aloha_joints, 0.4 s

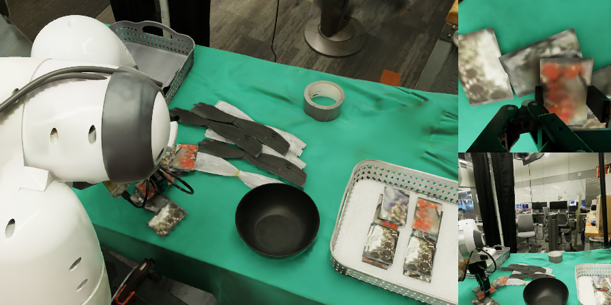R joints 16 13 16 -148 -24 158 71, 366 236 6, 4 -10 -99, 29 95 -8, 47. Camera 10 -227 961, 45 32 -83, 58 -82 0
[0.280, 0.226, 0.277, -2.580, -0.420, 2.765, 1.231, 0.58]

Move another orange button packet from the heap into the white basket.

[0.147, -0.078, 0.282, -2.670, -0.122, 2.593, 0.727, 0.40]
